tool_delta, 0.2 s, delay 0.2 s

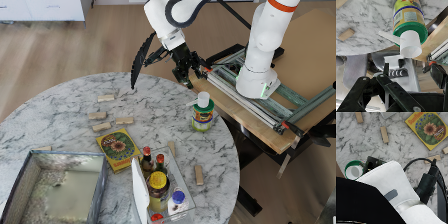R 106 784 890, 47 82 -33, 54 3 84, 70. Camera 1018, 0 73 68, 100 0 0

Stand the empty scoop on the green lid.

R495511496496500500499
